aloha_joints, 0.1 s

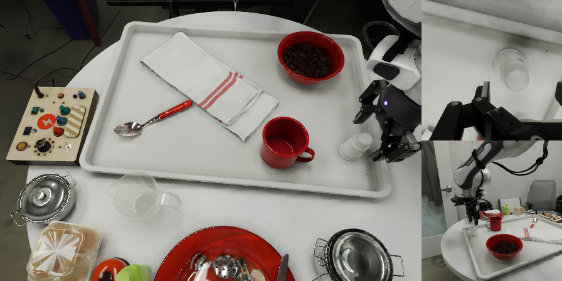R joints 28 60 -7 -62 6 121 105, 713 299 84, 0 -2 -100, 99 11 0, 74. Camera 952 -8 557, -45 1 -89, 1 100 0
[0.482, 1.050, -0.127, -1.079, 0.103, 2.115, 1.837, 0.87]

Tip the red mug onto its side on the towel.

[0.488, 1.068, -0.241, -0.933, 0.096, 1.900, 2.150, 0.50]
